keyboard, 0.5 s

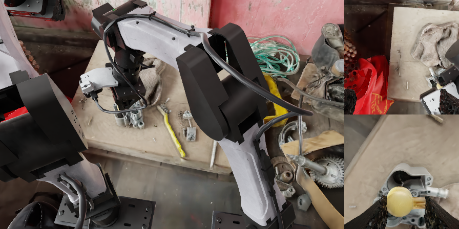R -125 617 391, -23 97 -12, -39 3 92, 35. L -243 381 439, 6 89 46, 99 0 -14, 75. Camera 701, 0 87 50, 100 0 0

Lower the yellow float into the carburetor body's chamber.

R> x4
